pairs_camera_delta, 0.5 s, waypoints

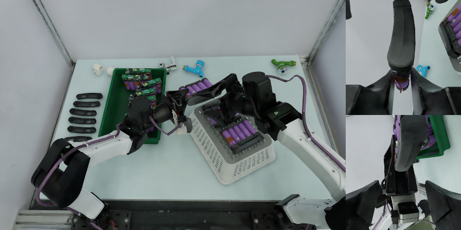R 101 -38 819, -59 -24 77, 37 77 52, 72. L 47 -67 893, 88 -41 23, 21 79 58, 22. Camera 963, -6 -54 -84

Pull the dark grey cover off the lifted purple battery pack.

R: position x=-12 y=-3 z=+17 rotation rx=+0.0 ry=-15.1 rz=+5.5 grip=+1 | L: grip=-22
